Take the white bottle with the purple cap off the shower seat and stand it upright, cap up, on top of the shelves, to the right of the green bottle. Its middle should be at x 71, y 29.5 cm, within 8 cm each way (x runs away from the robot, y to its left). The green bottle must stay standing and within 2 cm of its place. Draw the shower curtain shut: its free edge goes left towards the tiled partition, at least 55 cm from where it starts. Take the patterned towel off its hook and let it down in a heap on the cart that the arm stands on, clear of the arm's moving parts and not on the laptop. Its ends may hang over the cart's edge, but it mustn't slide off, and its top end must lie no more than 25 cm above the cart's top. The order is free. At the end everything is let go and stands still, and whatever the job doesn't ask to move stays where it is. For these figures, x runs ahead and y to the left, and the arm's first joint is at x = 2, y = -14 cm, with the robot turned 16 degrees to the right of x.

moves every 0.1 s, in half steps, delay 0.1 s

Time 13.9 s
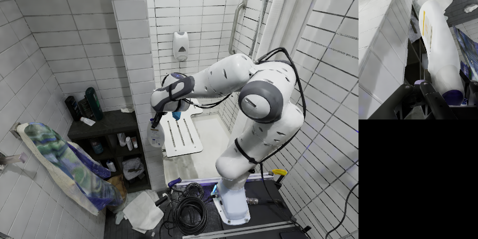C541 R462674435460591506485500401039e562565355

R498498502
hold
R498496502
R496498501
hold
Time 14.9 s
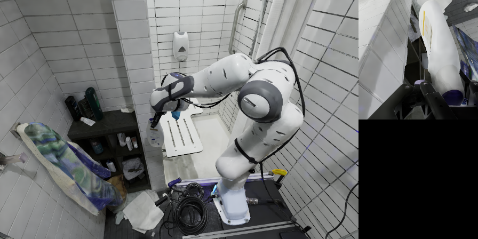C541 R460673435460591506484499401039e561565355

R433468471502508500490
R459482483502506500490
R464486489500506498490
R453480484500508498490
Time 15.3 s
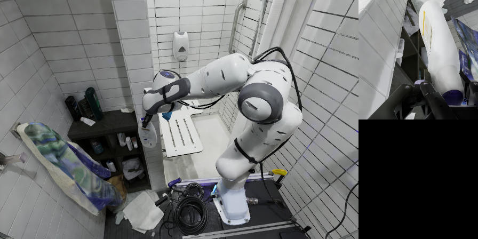C541 R450668430460591508479500402039e559565354

R434472473500508500490
R459482483
R466486491500506498490
R454478488500510498490
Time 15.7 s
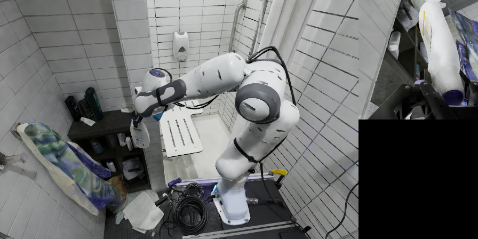C541 R440664426460591510474500403039e556565355

R432470475502510498490
R460482485502506500490
R463486497500510498490
R449480499500516500490
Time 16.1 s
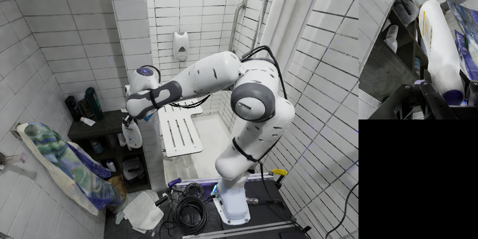C541 R430659423461591513467500405039e552566358

R428468492500518500490
R457482496500512498490
R463484513500516498490
R448480519500524500490
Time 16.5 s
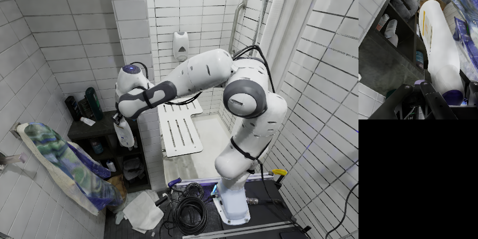C541 R419654422463591517456499410039e547567364

R440478516502524500490
R448482529502526498490
R454482545502534498490
R466486531500522498490
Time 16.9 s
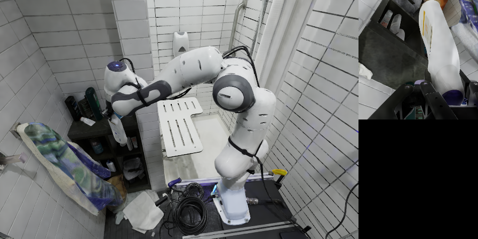C541 R408650428468591525438500422039e541569372

R471492536500522498490
R477490550500532500490
R469490567502536500490
R471496571500534500490
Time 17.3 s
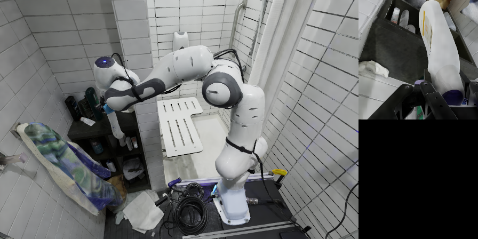C541 R402648438474591531423499436039e534573379

R486498544502520498490
R488494542502520498490
R485494553500530500490
R487496550500522500490
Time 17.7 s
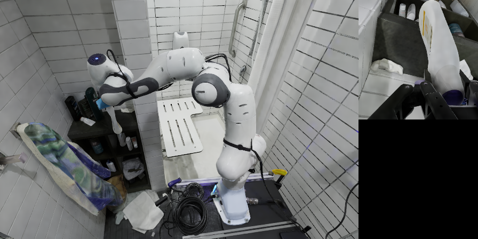C541 R400647449481591536412500453039e527579386

R483500549500522498490
R487496552500530498490
R488494546502522498490
R484500545500518500490
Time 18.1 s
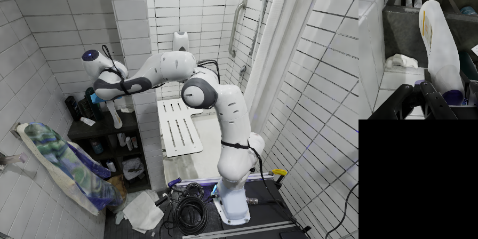C541 R397648460487592538405500469039e519586390

R490496542500522500490
R486492546500522500490
R490500528500512500490
R496510517502508498490
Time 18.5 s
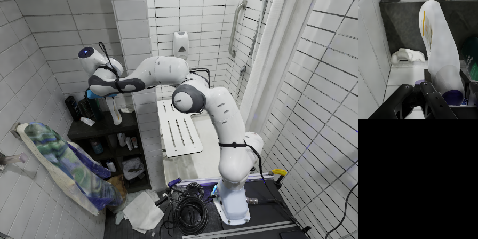C541 R395648468492591540402500482039e512594394

R500512512500508498490
R494516515500508500490
R494516515
R498510512500504500490
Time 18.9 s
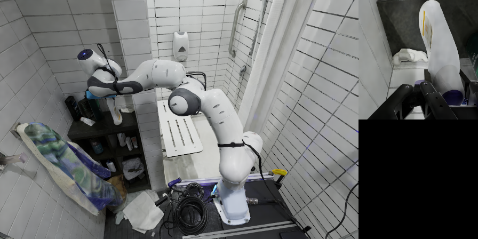C541 R395651470495591540401500487039e508598395

R497508508500506500490
R497510510
R497510510500504500490
R499506508
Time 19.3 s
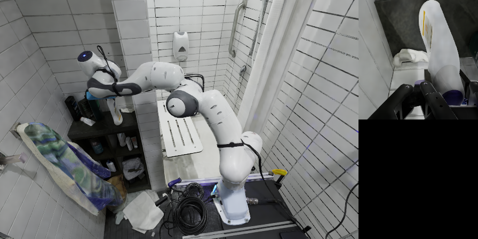C541 R394653472496591540400500490039e507600395

R499502504
hold
hold
hold
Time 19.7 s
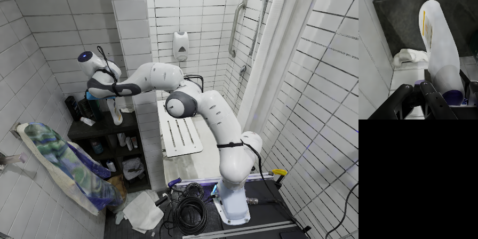C541 R394653472496591540400500491039e506601396

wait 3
R500506500
R500512500
R500512500
R500512502
R500512500
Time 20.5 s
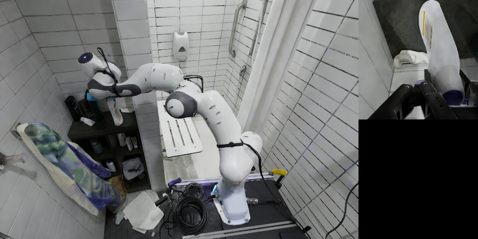C541 R394655473496592540400500490039e506602396

R500512500
R500514498
R500500500
hold
